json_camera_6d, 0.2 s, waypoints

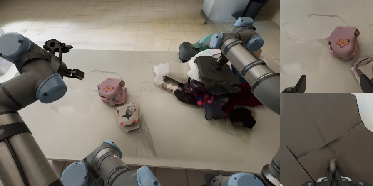R 535 -171 972, 1 62 79, 89 -37 28, 9. L -314 -71 667, 2 15 99, 100 6 -3, 88. Camera 905, -1 -62 -79
{"right": {"position": [0.535, -0.171, 0.972], "rotation": [-0.458, -0.697, 0.552, 0.889, -0.366, 0.277], "gripper": 0.009}, "left": {"position": [-0.314, -0.071, 0.667], "rotation": [0.069, -0.986, 0.150, 0.997, 0.065, -0.032], "gripper": 0.088}}

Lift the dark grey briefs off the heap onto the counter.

{"right": {"position": [0.535, -0.186, 0.953], "rotation": [-0.458, -0.696, 0.553, 0.889, -0.366, 0.277], "gripper": 0.000}, "left": {"position": [-0.314, -0.071, 0.667], "rotation": [0.069, -0.986, 0.150, 0.997, 0.065, -0.032], "gripper": 0.088}}
